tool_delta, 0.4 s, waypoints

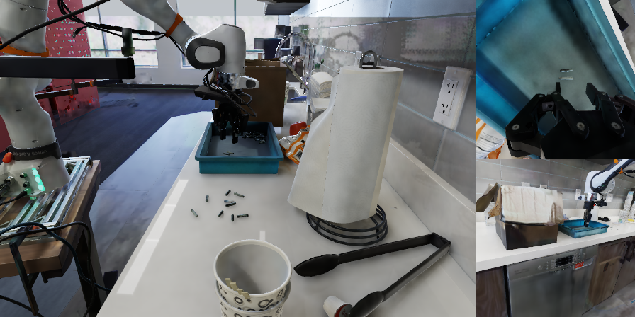R -30 325 934, -3 100 -1, -78 -2 63, 49. Camera 380, 0 39 92, 100 0 0

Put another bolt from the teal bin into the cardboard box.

R505493533502497499499
